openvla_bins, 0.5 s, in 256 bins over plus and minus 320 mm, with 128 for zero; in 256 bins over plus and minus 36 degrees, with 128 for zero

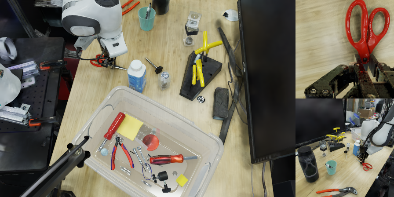R -147 -141 964, -9 42 90, 34 -84 42, 19. Camera 815, 0 -45 -89

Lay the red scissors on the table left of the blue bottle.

129 127 127 128 129 128 99
